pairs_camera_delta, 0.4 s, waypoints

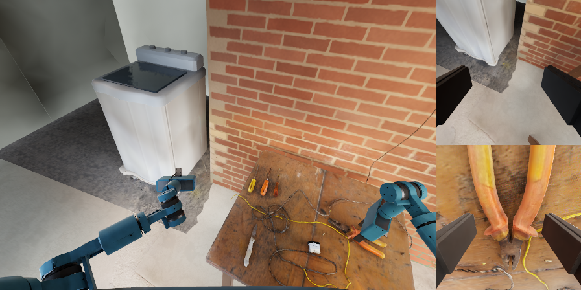R 570 348 830, -7 71 70, -65 50 -57, 68. L -163 150 934, -2 -1 100, 100 -2 2, 72. Base. Camera 847, 0 -76 -65

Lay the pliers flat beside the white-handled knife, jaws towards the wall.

R: position x=+0 y=+17 z=+15 rotation rx=+0.1 ry=+0.0 rz=+0.0 grip=-1 | L: position x=+0 y=+0 z=+0 grip=-1 | base forward=+0 left=+0 turn_left=+0.0
